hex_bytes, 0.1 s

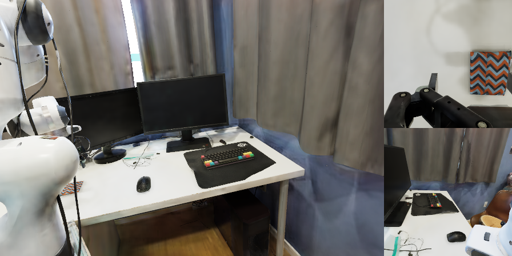R -594 412 768, 7 100 2, -97 7 -24, 88. Camera 533, -3 32 95, 100 9 0

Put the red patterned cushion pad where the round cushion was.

800800800800800800000
